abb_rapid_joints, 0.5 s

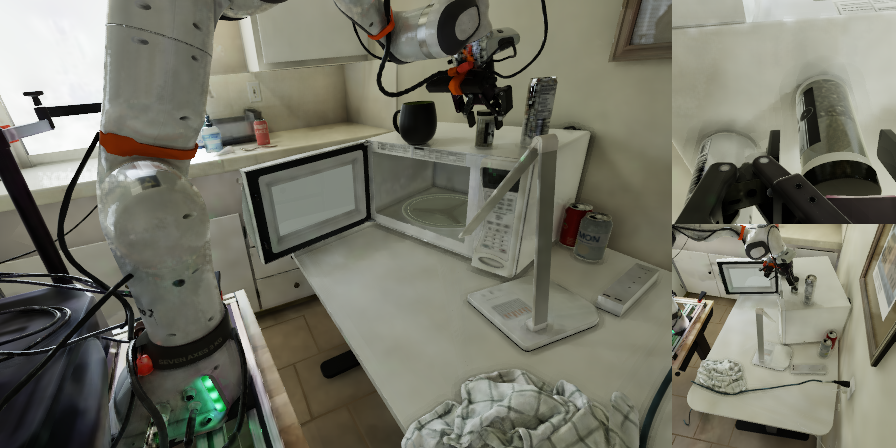R joints 10 19 1 -93 -2 138 2, 753 136 364, 41 7 -91, -16 99 0, 71. Camera 57 -472 518, 36 83 -42, 90 -43 -9
MoveAbsJ [9.8,19.5,0.7,-93.2,-2.0,138.5,1.6], vmax, fine, tool0;
g_MoveTo 70.8;

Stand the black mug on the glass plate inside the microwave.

MoveAbsJ [9.7,19.5,0.7,-92.9,-2.0,137.6,1.5], vmax, fine, tool0;
g_MoveTo 71.3;
